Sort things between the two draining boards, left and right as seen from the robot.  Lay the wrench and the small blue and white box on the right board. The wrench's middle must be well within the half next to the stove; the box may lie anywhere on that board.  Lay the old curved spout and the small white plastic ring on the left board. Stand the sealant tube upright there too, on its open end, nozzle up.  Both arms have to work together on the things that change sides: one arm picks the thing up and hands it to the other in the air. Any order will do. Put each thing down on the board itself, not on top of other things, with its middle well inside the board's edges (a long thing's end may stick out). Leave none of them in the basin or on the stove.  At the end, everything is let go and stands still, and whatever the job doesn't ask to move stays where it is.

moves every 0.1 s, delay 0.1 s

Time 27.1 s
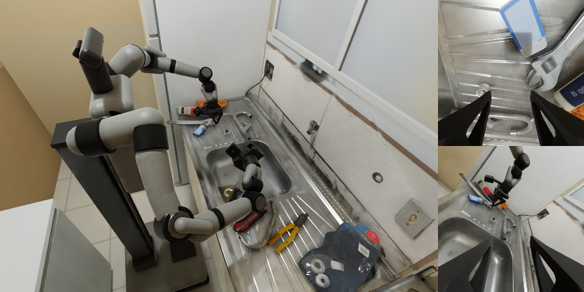C544 R524660421476509597567429523054e475636323 L492698507507600501456502590057e417608506

L440499525502524498500
L447501522501520499500
L454501517501517499500
L470500511501512499500
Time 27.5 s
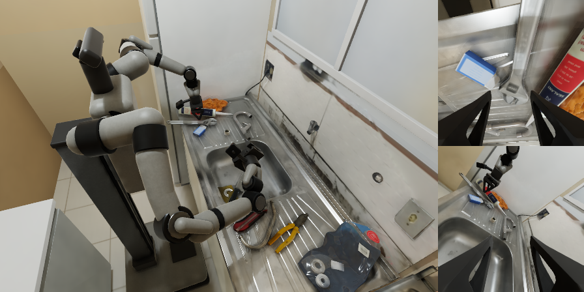C544 R524660421476509597567429523054e475636323 L472697517512599501487500599057e403599508

L477500505500508500500
L486502500499504500500
L492502495
L497501496
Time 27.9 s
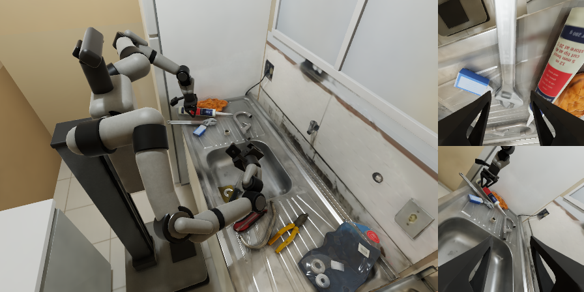C544 R524660421476509597567429523054e475636323 L465697520513599502497499600057e400593508

L498501495
L498501496
L498501496
L497501497
L498501498
hold
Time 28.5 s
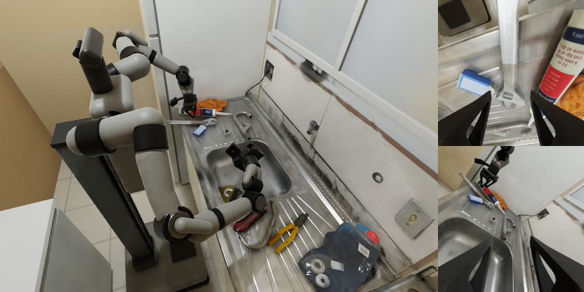C544 R524660421476509597567429523054e475636323 L465697519513599501497499600057e400593508

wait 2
L498513499
L497523499500499500500
L496526498
L498515500
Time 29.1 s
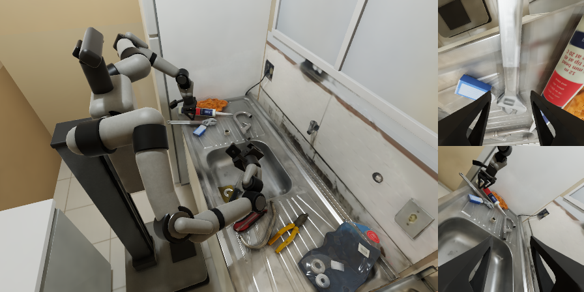C544 R524660421476509597567429523054e475636323 L464702518513599500497501600057e400596508

L501511503
L501512505
L502513505
L501512503
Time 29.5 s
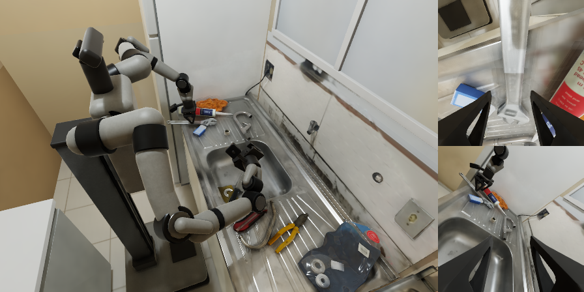C544 R524660421476509597567429523054e475636323 L463707518513599499497501600057e401600508

L502509503
L502508504
L502508505
L502508505
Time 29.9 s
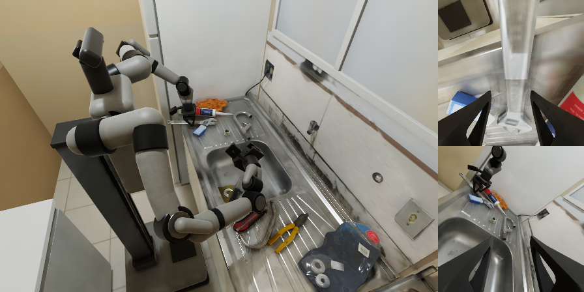C544 R524660421476509597567429523054e475636323 L462711517512599499497501600057e401603508

L503505505
L504502505501498500460
L505499505501498499460
L504499505502499499460
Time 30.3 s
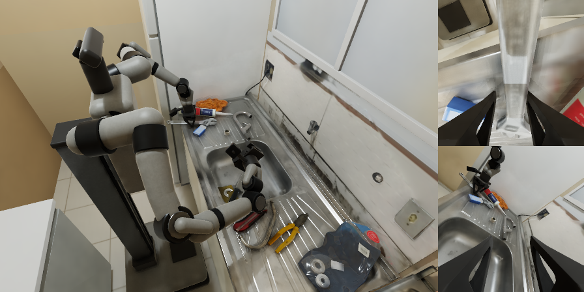C544 R524660421476509597567429523054e475636323 L462713517512599499497501600036e401605508

L503499503501499500472
L502499504501499500472
L503499503501499499472
L502499502
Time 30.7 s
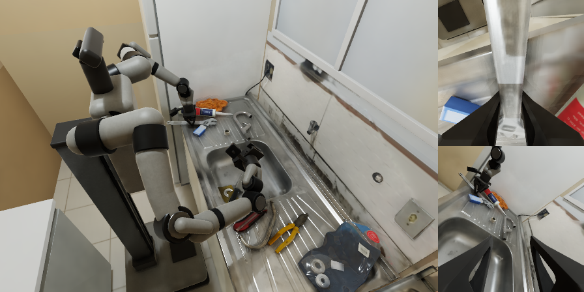C544 R524660421476509597567429523054e475636323 L463713518512599500496501600028e401605508

L501499502
hold
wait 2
L504490502
L507480503
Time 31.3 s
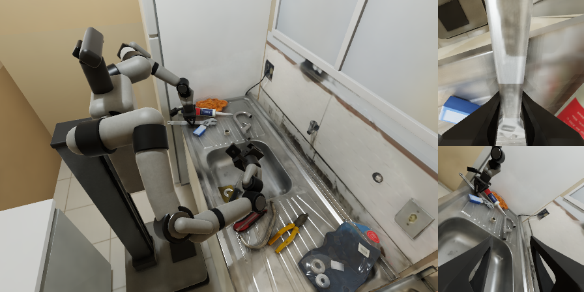C544 R524660421476509597567429523054e475636323 L463713518512599500496500600028e401604508

L514460504
L522444505500501499490
L531439494494498499490
L534441481488494500490
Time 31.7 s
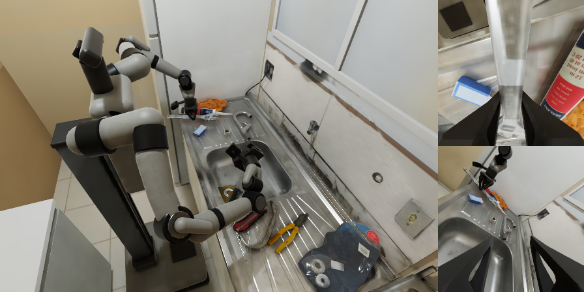C544 R524660421476509597567429523054e475636323 L466700519509600499494502600028e402599508

L532456462480491502490
L532470453477490502490
L529479452477489503490
L529478450477489503490
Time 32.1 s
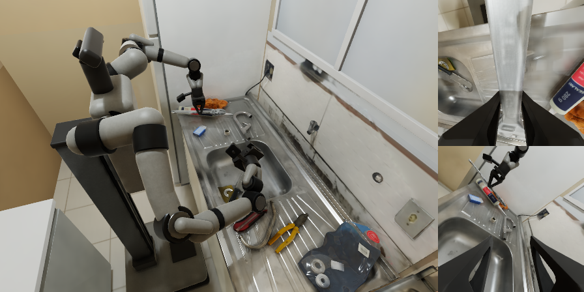C544 R524660421476509597567429523054e475636323 L477685504507596473478527594028e407599508

L529477450477490503490
L528477450477490503490
L528476450477489503490
L529475450476489503490
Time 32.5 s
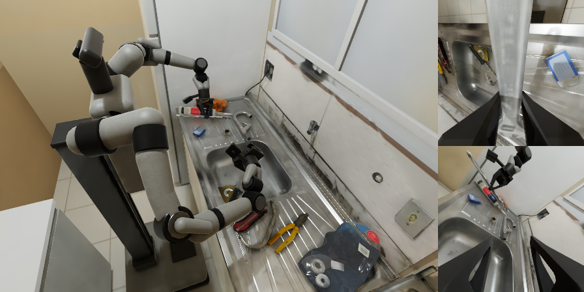C544 R524660421476509597567429523054e475636323 L486679485507584446460552575028e415602507

L530474451476489502490
L530475451476489502490
L528475450476489503490
L528475449476489503490
